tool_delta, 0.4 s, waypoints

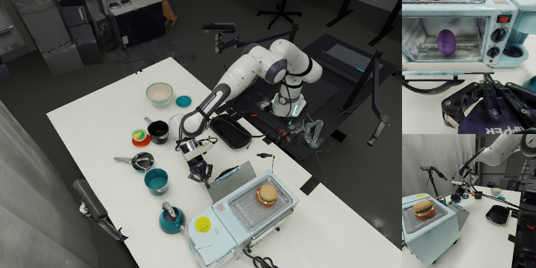R 31 1103 572, 45 53 -72, -84 -1 -54, 0. Camera 1219, 0 79 62, 100 0 0

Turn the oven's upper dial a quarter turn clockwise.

R568491529502500500499
